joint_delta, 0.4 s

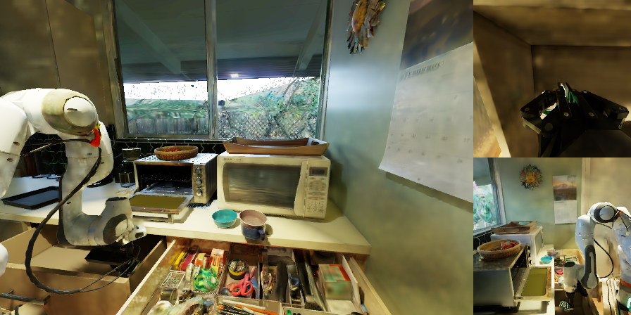R joints 13 22 3 -155 -16 178 10, 353 128 66, -2 0 -100, -36 93 0, 15. Camera 25 -580 689, 86 48 -19, 49 -87 0

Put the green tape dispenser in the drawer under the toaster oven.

R535559469525498541512485
